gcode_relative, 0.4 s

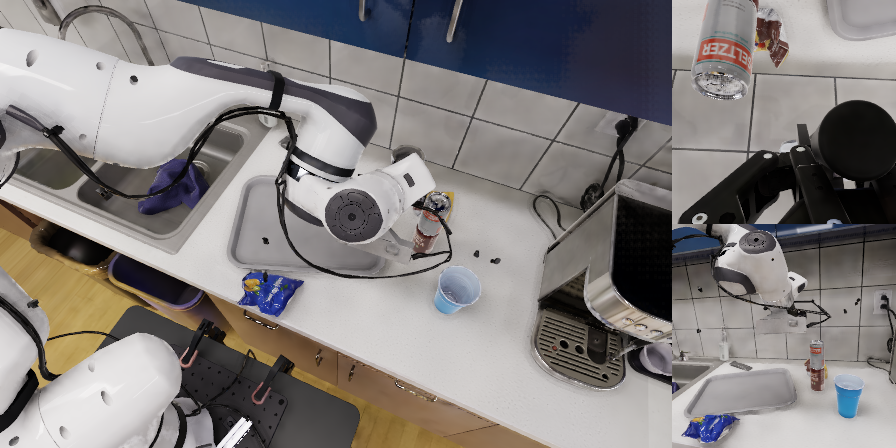R 578 -228 395, 74 -2 -67, -2 100 -6, 26. Camera 86 -300 1003, 49 21 -84, 39 -92 0

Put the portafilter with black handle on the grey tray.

G91 G1 X-7.1 Y140.4 Z-11.9 A0.5 B1.8 C15.1 S0.0
